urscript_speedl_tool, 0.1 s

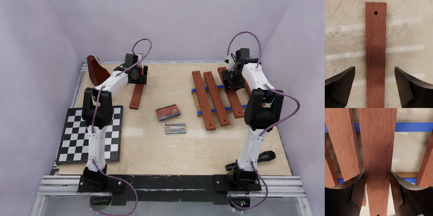R 335 864 616, -4 94 35, 99 -2 15, 46. L -170 895 710, 9 77 64, 99 0 -14, 77. Camera 963, -3 86 51, 100 3 0

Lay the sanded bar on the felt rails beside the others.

speedl(in_tool([-0.012, -0.003, 0.059, -0.01, 0.03, 0.02]), a=5) # right
rq_move(251) # right
speedl(in_tool([-0.067, 0.004, 0.069, 0.04, -0.19, 0.01]), a=5) # left
rq_move(33) # left
